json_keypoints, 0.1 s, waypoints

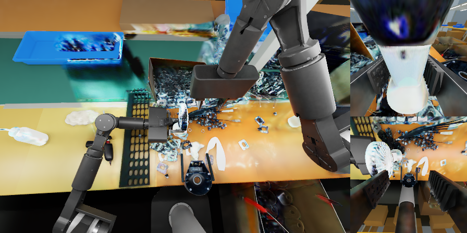R 520 -21 346, -8 0 -100, 0 -100 0, 57. L 519 51 158, -1 -98 -21, -100 1 0, 40. Camera 323 120 735, 38 -7 -92, -5 -100 6
{"right": {"points": [530.0, -21.1, 466.0, 520.4, 17.5, 346.3, 520.3, -59.8, 346.4]}, "left": {"points": [520.2, 168.1, 183.5, 488.8, 51.2, 157.8, 549.1, 50.5, 157.9]}}

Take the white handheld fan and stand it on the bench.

{"right": {"points": [522.6, -16.9, 449.4, 511.9, 21.9, 329.9, 512.4, -55.6, 329.9]}, "left": {"points": [491.6, 272.7, 203.0, 478.7, 153.7, 215.8, 498.7, 153.2, 215.4]}}
